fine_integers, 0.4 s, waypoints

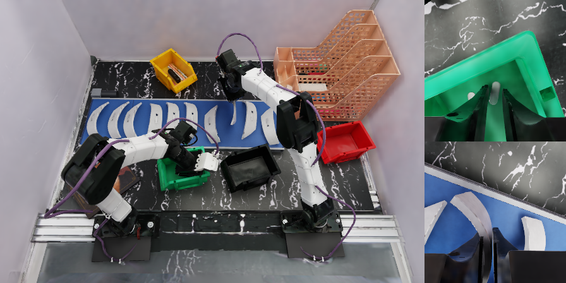R 469 -64 80, 47 6 -88, 36 -92 13, 4. L 179 88 20, -12 -52 -85, -97 22 0, 15. Camera -203 36 946, 49 -2 -87, -2 -100 1
46946,-6398,8016,29539,6100,7509,444,17884,8792,2024,16614,-20822,4716,1497

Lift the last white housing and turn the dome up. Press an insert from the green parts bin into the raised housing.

42408,-7044,13352,31258,2497,5710,0,18052,8769,1519,16647,-20869,4786,808
